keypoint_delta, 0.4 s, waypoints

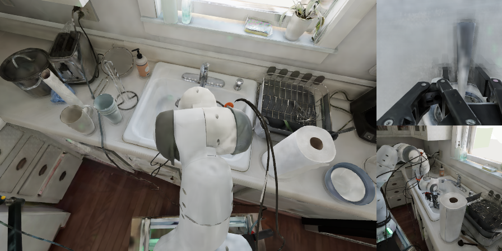R 8 985 403, 9 99 -11, -93 12 36, 35. Camera 809, 1 89 45, 100 -1 0

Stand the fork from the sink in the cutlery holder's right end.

R499504501466505516531496491
